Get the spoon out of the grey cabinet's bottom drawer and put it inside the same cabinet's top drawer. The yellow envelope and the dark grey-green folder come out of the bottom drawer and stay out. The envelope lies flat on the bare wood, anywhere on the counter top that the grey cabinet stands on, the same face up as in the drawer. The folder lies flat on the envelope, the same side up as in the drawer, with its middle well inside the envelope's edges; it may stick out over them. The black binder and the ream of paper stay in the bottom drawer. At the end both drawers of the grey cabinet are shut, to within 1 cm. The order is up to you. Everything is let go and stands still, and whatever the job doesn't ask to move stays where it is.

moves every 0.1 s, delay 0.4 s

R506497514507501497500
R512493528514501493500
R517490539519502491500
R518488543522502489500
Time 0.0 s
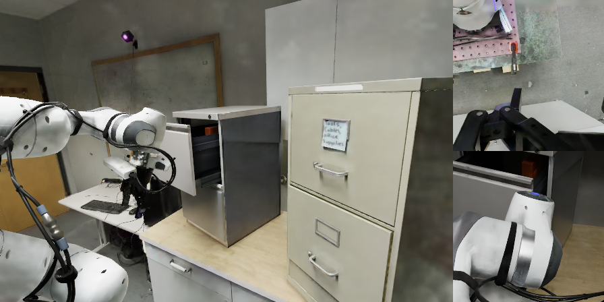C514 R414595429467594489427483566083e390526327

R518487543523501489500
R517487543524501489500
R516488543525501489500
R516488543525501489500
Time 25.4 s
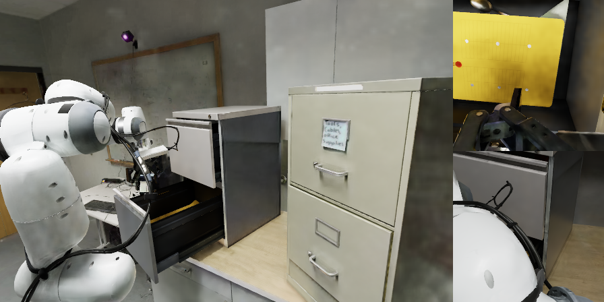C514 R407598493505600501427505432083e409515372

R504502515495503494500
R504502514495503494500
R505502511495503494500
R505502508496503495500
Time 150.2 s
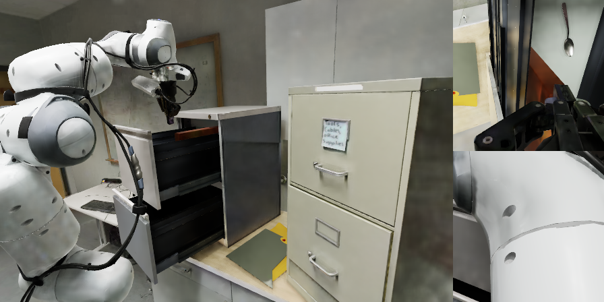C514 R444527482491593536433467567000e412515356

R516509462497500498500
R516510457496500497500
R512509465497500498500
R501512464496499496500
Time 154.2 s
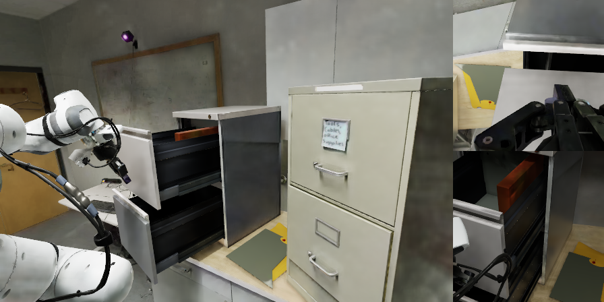C514 R403577459529592526432501573000e393528322

R501515518
R502512516
R503511514
R503510513
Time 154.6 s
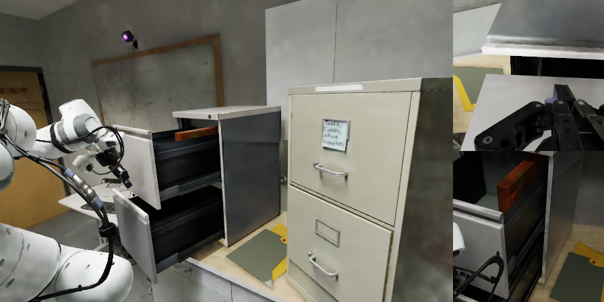C514 R400584465528592527432499573000e393525327

R504510513
R504510512
R504510512
R503509511
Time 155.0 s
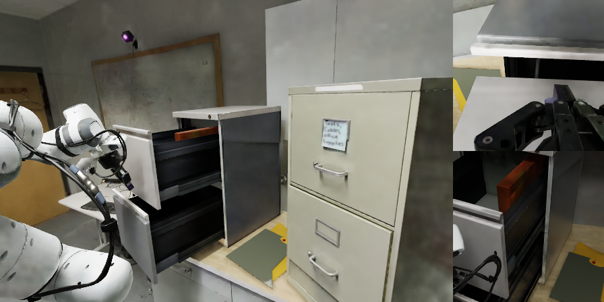C514 R400588468528592527432499573000e393523331

R502506509
R502504507
R502503506
R502502506
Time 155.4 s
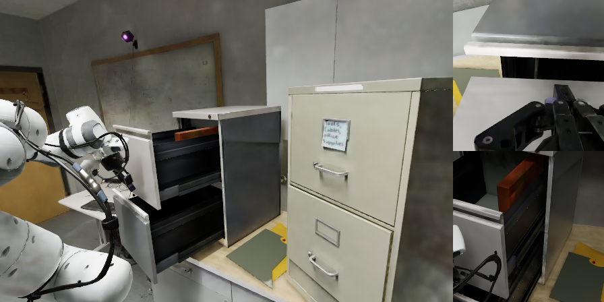C514 R401589470528592527432499573000e393523333

R502502506
R502502505
R501501504
R500500503
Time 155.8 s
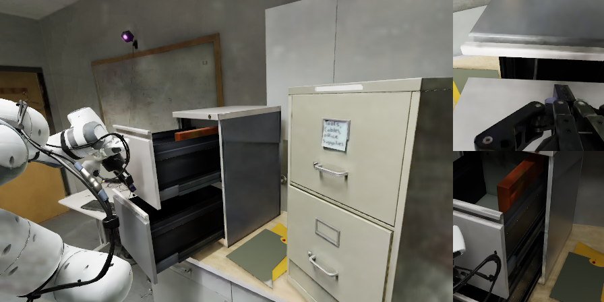C514 R401591471528592526432499573000e393522334

R499499502
R499498501
R499497501
R499498500
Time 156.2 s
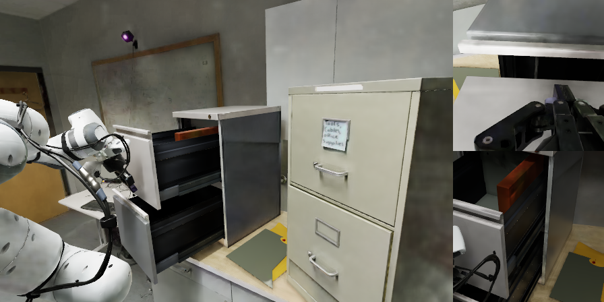C514 R402592472529592526432500574000e392522335

hold
hold
R503500502
R507500506
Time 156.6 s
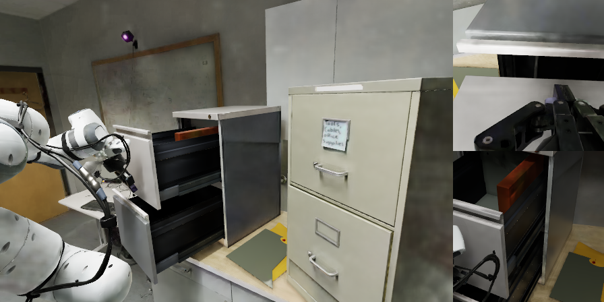C514 R402591472529592527432500574000e392522335

R510500509
R512500511
R516500515
R519500518
R526500524
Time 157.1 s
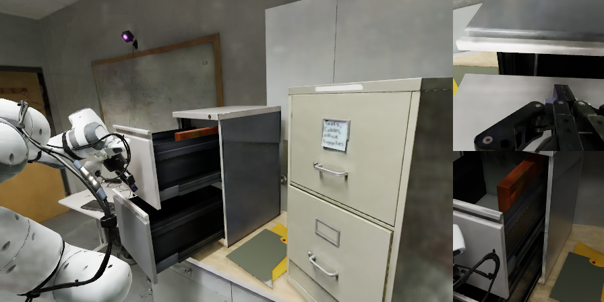C514 R402591473529592527432500574000e392522335

R533500530
R541500537
R546500542
R545500541
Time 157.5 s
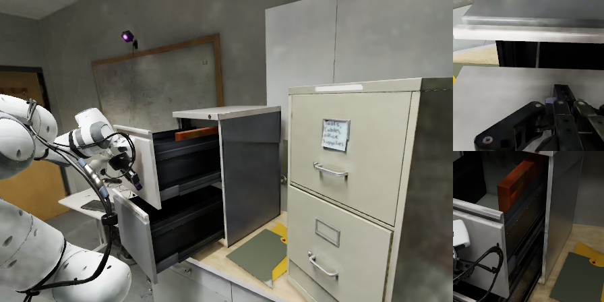C514 R406591476530592526434500575000e393520340

R546500541
R545500541501497499500
R544500540
R544500540
